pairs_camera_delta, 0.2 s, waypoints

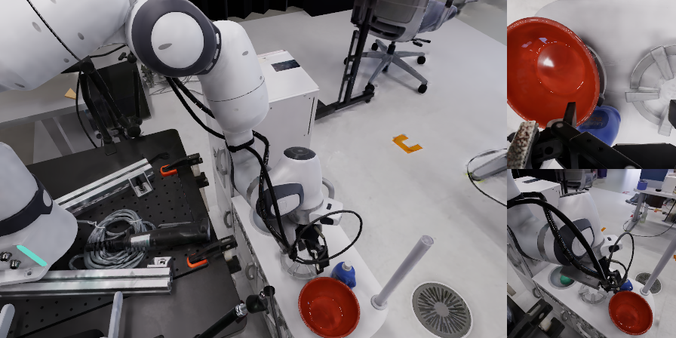R 154 250 914, 15 84 52, -37 -44 82, 88. Camera 965, 0 -67 -74

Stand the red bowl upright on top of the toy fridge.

position x=-8 y=+5 z=-22 rotation rx=-2.7 ry=-4.8 rz=-3.8
